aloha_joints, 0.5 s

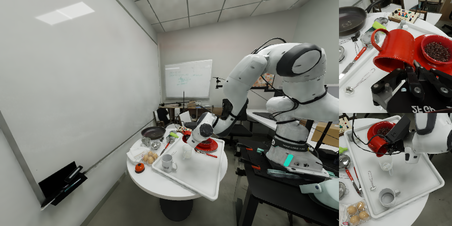R joints 55 35 -35 -127 -65 142 -35, 550 52 159, 39 -69 -61, -86 -50 1, 10. Camera 356 768 585, 48 -84 -26, -87 -49 -3
[0.969, 0.611, -0.612, -2.223, -1.127, 2.486, -0.615, 0.12]

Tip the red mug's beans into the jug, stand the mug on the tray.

[1.126, 0.905, -0.580, -2.048, -1.085, 2.128, -0.502, 0.00]
